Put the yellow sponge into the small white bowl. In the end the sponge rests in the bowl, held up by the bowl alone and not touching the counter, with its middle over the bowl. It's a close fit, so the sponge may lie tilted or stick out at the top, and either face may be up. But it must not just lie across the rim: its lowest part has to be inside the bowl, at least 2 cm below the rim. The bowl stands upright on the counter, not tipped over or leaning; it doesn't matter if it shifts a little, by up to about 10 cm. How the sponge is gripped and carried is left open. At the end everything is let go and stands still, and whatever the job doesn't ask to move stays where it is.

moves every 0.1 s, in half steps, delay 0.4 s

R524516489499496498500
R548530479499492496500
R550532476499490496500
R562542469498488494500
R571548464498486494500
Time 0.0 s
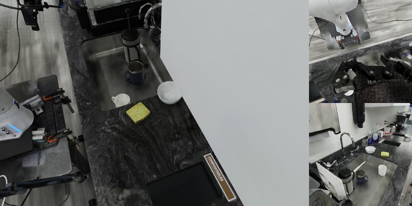C556 R394616413477596513490485598089e304558355

R580554458498486492500
R563544464498488494500
R563546464498488492500
R568548461498486492500
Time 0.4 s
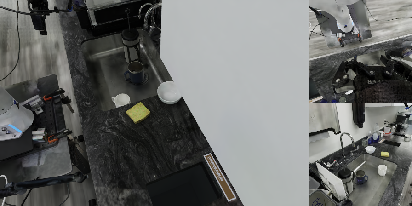C556 R403621410478597511484485598089e309556356

R575552457497484490500
R560542463498488492500
R562544463498488492500
R566548460498486492500
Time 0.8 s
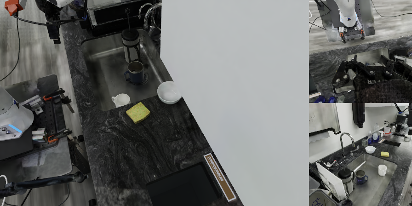C556 R411626407479597510479486597089e314554357

R575552455497484490500
R560542461496488493500
R562544463496488493500
R568546461496486493500
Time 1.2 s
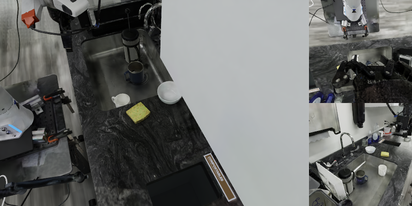C556 R420633403481598509473486595089e320552359

R577550456498484492500
R562538463498488494500
R566540462496488493500
R573542462496486493500
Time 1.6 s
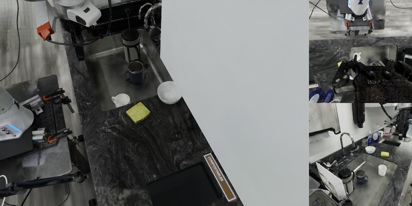C556 R429641398484598507467488594089e327550361

R582546457495484491500
R567536463496486493500
R569540463496486493500
R573544462496486493500
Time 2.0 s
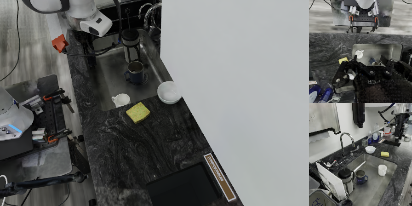C556 R438647395486599506462489592089e334550363

R580550458495484491500
R564540462496486493500
R564544462497486495500
R568546461496486493500
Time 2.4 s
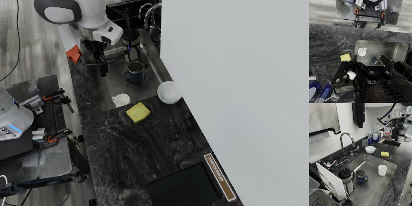C556 R447654391489599505456491589089e342550366

R578552458495484491500
R563542464496486493500
R563546464497486495500
R567550465498486492500
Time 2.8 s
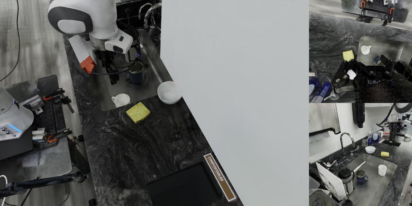C556 R455661387491600504451492587089e350551368

R575558463498484492500
R560546469498488494500
R559552472500488494500
R562556475500486492500
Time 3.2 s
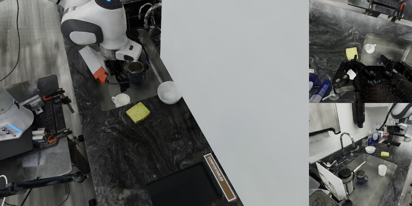C556 R463669383494600502445495584089e359553371

R562560475502486491500
R552552478502488493500
R545548482503492495500
R540542485503492495500
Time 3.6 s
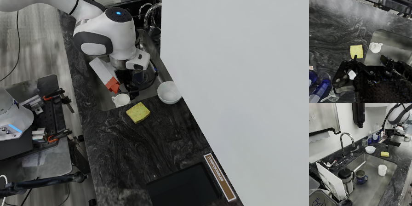C556 R470676379496600500441498581089e366555372

R534536489503494495500
R528532490503494495500
R525526491503496495500
R521516494
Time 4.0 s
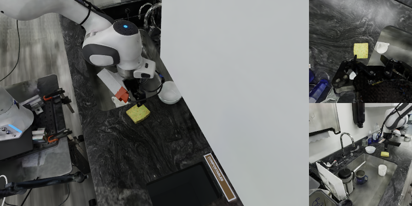C556 R476685377498600499437499577089e374558374

R517512495
R516512498
R514514498
R514516496
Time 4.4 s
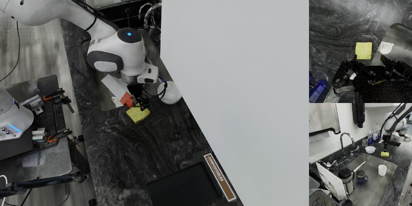C556 R477689376498600499436500577089e377560375

R514516496
R514510496
R512504499
R513500501
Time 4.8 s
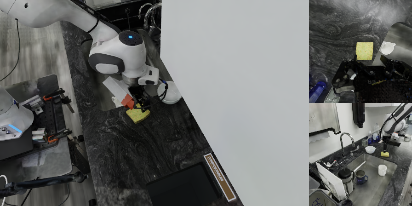C556 R478691375499600499436500576089e379561375

R511498501
R511496501
R511498501
R508498500
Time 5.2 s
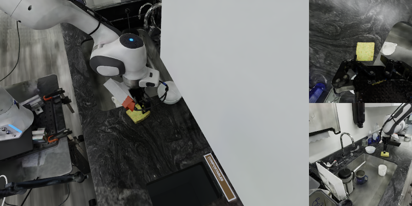C556 R478693375499600499436500576089e380562375

R504500499
hold
hold
hold
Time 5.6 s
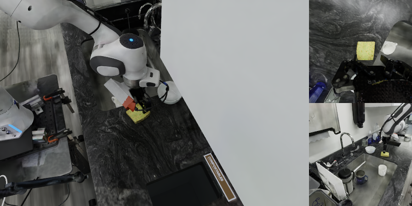C556 R479693375500600500435500576089e380562375

hold
hold
hold
R499504490
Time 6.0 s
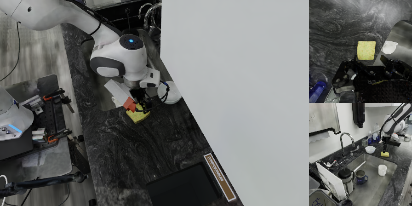C556 R480693375500600501435500576089e380562375

R499510482
R499522480
R497532482
R497536490
R497534497
R496528501
R496522501
R496520501
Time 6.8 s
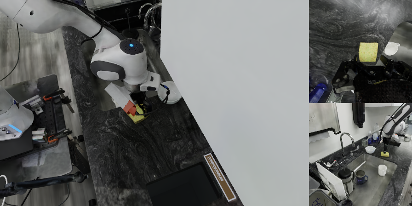C556 R480697372500600501435500576089e382563375

R496516499
R496516499
R496514499
R496510501
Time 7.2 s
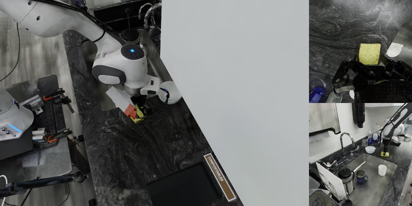C556 R480701372500600500435500576089e385565375

R496504501
R496502501
hold
hold
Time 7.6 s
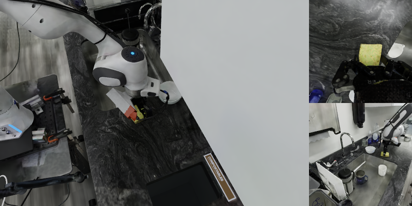C556 R480703372500600500435500576089e385566375

R496498499
R496498499
R496500499
R496498501
R496498501
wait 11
R500502500501500502460
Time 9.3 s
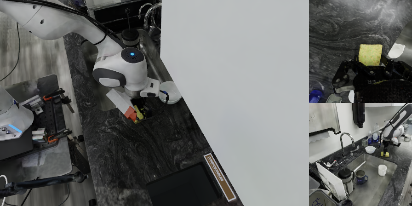C556 R480703372500600501435500576089e386566375

R500502500501500502460
R500502500501500502460
R500502500501500502460
R500502500501500502460
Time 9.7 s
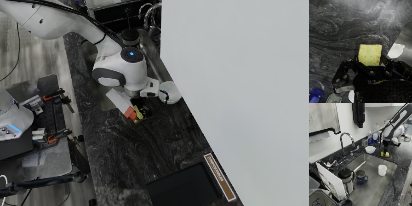C556 R480703372500600501435500576080e385566375

R500502500501500502460
R500502500501500502460
hold
hold
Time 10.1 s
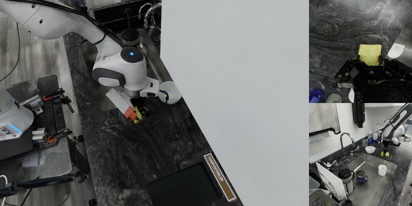C556 R480703372500600501435500576068e385566375

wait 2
R514482507
R526462514
R544440524502504493490
R556424531505510486490
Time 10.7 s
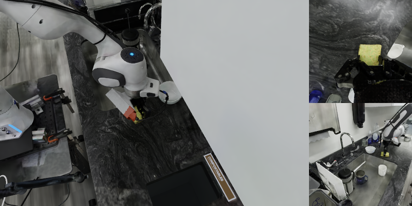C556 R479703372500600501435499576068e385566375

R559420536509520479490
R560420540514526474490
R563426543514530467490
R570434543515532465490
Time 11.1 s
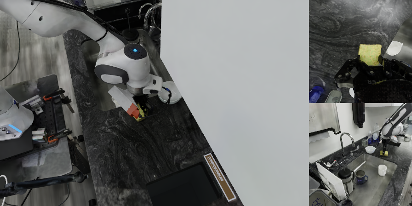C556 R485696375503600503436500577068e384565375

R572444545517534462490
R573454547517534462490
R572466545517534464490
R567476542516532467490
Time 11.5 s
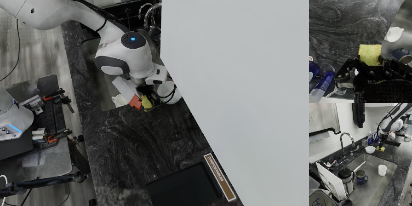C556 R494686381516598509444501583068e382563375

R554488533512526474490
R548498526509522479490
R545502521507520481490
R544502517507518481490
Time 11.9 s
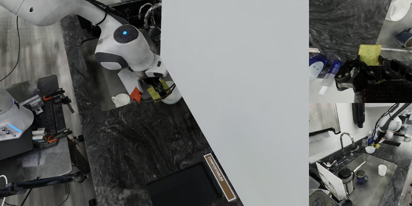C556 R507678389536592516458501591068e382563376

R542502516506516484490
R536502511505514486490
R536502509503512489490
R534500510503512489490
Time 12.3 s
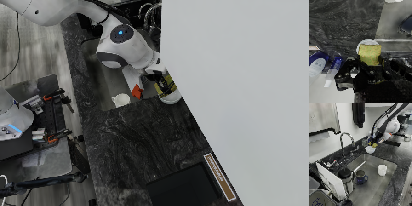C556 R511678393545588516465500594068e384565377

R534500510503512489490
R532502512505512488490
R530502511504510491490
R524502506502508491490
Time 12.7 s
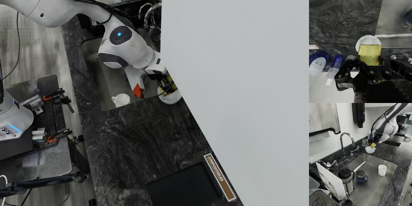C556 R514678394548586516468500595068e385566378

R521502503502508493490
R517500502502506493490
R515500500501506496490
R515500500501506496490
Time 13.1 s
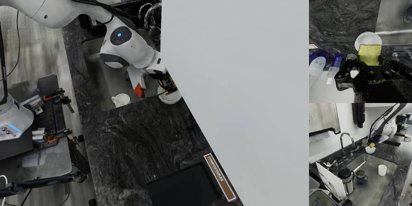C556 R516679395551584516470500596068e386567378

R513500501499504496490
R511502501
R507502502
R505502503
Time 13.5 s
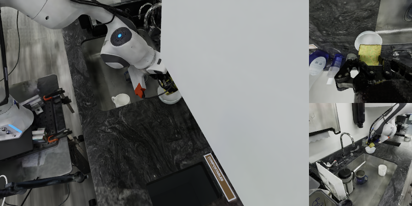C556 R517678395552584516472499596068e387567378

hold
hold
hold
R499498496
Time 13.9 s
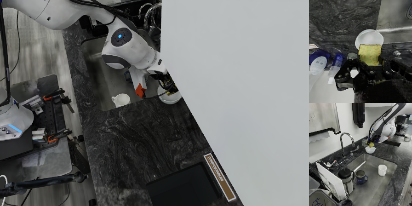C556 R518679395553583516473499596068e388568378

R499498496
hold
hold
hold
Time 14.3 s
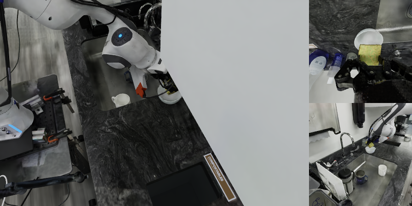C556 R519679396554583515473499596068e388568379

hold
hold
hold
hold
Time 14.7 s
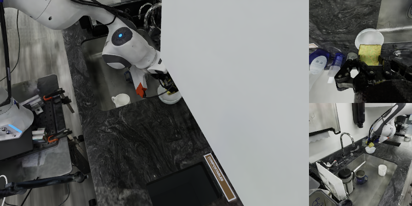C556 R519679395554583515473500596068e389569379

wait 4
R497518503
R496534507
R496534507
R498542507
R501542504
R502540501
R504530499
R505526497
R505522497
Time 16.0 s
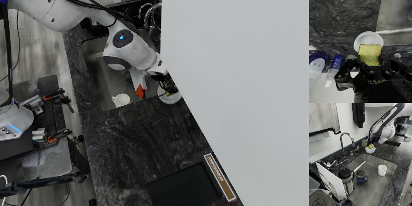C556 R518683397552584515473500596068e390570379

R508522498
R508522498
R508524498
R508524498
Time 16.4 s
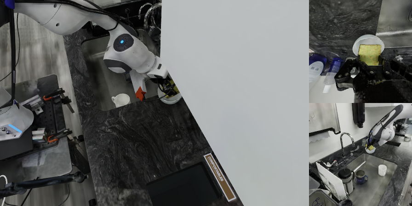C556 R517688397552584515473500596068e392571379

R508518498
R510512497
R510506497
R510504497
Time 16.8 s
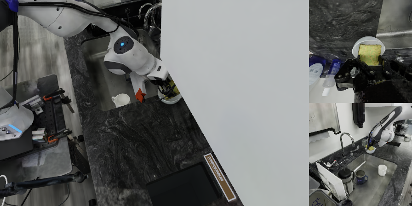C556 R517690397552584515474499596068e393573379

R510504497
R510504497
R508504498
R506504498
